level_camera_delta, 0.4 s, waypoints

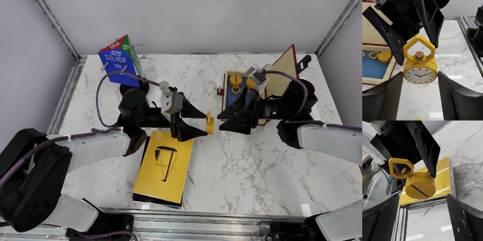R 93 510 283, -100 0 6, 5 61 79, 71. L 40 512 271, 100 0 -4, -4 0 -100, 51. Camera 704, -4 87 48, 100 5 0

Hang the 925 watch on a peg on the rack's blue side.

R544514567494531466501 L430495523485458515487
